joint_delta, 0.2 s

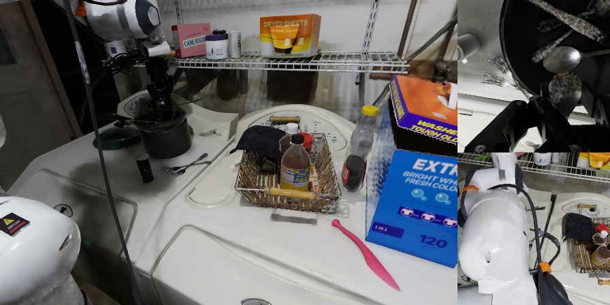R joints 11 10 12 -104 -5 114 102, 568 224 192, 1 -3 -100, 97 25 0, 36. Camera -18 -371 463, 74 45 -51, 49 -87 -6

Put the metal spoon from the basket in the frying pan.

R545564505588461461637464
